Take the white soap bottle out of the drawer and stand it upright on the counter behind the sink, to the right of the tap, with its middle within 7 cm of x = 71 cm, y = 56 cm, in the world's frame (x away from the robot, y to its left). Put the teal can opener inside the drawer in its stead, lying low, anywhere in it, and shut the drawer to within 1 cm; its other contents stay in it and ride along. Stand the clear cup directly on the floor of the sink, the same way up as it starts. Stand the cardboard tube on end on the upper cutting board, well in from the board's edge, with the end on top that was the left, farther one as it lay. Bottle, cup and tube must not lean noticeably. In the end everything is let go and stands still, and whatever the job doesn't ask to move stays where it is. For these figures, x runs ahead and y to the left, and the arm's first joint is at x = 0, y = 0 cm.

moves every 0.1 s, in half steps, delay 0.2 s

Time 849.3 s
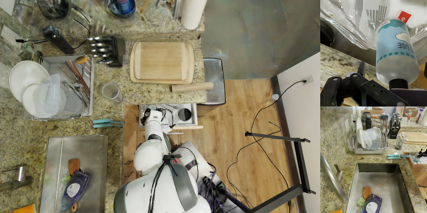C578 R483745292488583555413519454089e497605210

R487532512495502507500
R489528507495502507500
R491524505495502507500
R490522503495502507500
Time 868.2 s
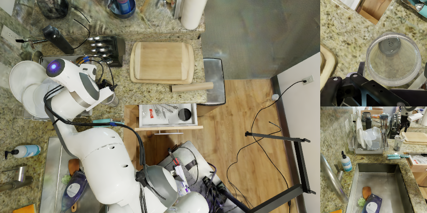C578 R421695305507600505419508442089e486607205

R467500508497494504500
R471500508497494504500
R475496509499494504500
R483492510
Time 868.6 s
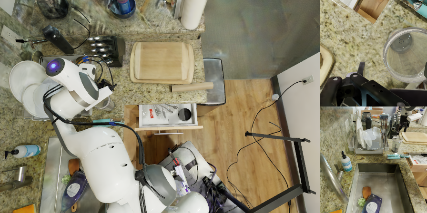C578 R420695305506600504419507441089e485608206

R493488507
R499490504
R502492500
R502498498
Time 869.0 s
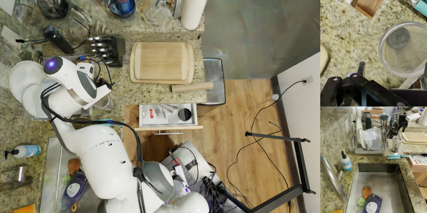C578 R417695306505600503421506439089e483610207

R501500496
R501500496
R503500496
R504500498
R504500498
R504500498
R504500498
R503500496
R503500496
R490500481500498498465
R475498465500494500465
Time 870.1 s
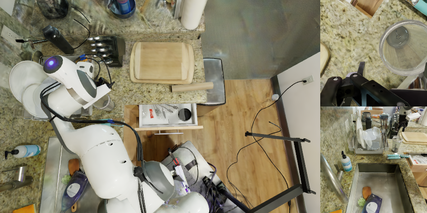C578 R417695306504600503421505439089e484610208

R457496445500490500468
R445494430502488498477
R442494425502486498487
R454508435504488498500
